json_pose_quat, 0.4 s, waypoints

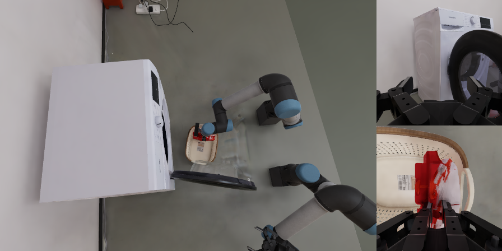R 567 -114 209, -2 -16 -99, -26 -95 16, 13. L 453 515 616, 83 -56 -3, -56 -83 0, 85. Camera 728 265 1712, -3 -29 -96, -99 11 0
{"right": {"position": [0.567, -0.114, 0.209], "rotation": [0.079, 0.988, -0.131, 0.003], "gripper": 0.013}, "left": {"position": [0.453, 0.515, 0.616], "rotation": [0.203, 0.687, -0.209, 0.666], "gripper": 0.085}}

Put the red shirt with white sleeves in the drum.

{"right": {"position": [0.603, -0.072, 0.399], "rotation": [-0.032, 0.967, -0.040, 0.248], "gripper": 0.000}, "left": {"rotation": [0.203, 0.687, -0.209, 0.665]}}
